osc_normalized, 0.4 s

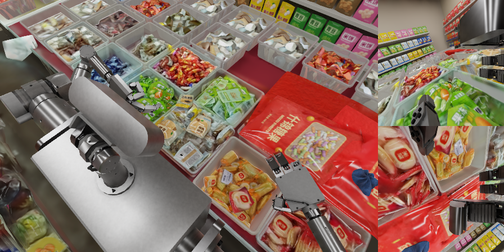R 379 -266 249, 25 2 -97, -84 -49 -22, 123, tips -61 -29 152, -102 -168 146, -78 -190 142, -6 -90 65. L 366 430 217, 93 3 -37, 4 -100 1, 129, tips -62 47 147, -95 192 126, -74 219 119, -11 105 32. Camera -22 -199 1009, 40 37 -84, 67 -74 0

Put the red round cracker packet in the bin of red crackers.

[-0.111, 0.158, -0.036, -0.065, 0.248, 0.233, -0.98, 0.000, 0.000, 0.000, 0.000, 0.000, 0.000, 0.000, 0.000, 0.000, 0.001, -0.002, 0.006, 0.000, 0.000, 0.000, 0.000, 0.000, 0.000, -1.00, 0.000, 0.000, 0.000, 0.000, 0.000, 0.000, 0.000, 0.000, 0.000, 0.000, 0.000, 0.000]
